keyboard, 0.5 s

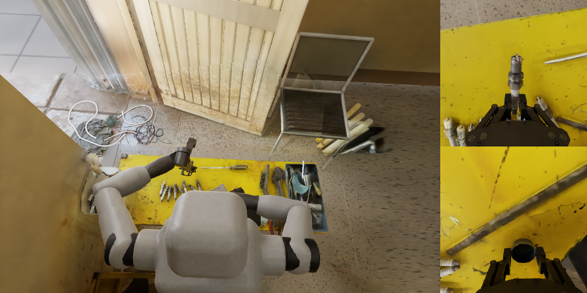R 9 1243 265, 0 100 -1, 46 -1 -89, 35. L -137 1227 460, 2 99 13, 98 1 -21, 11. Camera 1284, 2 90 44, 100 -2 0

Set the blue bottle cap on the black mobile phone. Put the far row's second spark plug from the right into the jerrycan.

R> r39 x35 L> a4 r31 s4 q9 x11
